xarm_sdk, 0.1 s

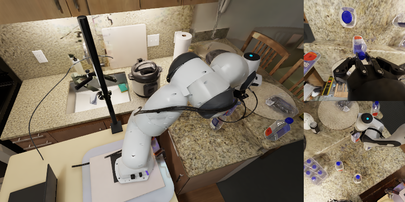R 673 151 99, 25 4 -97, -8 100 2, 31. Camera -39 -301 827, 20 62 -76, 95 -31 0
arm.set_servo_cartesian([673.3, 151.3, 98.7, 178.9, 14.5, -175.6])
arm.set_gripper_position(304)

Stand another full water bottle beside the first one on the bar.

arm.set_servo_cartesian([662.3, 135.8, 194.0, 179.8, 14.9, -175.8])
arm.set_gripper_position(0)
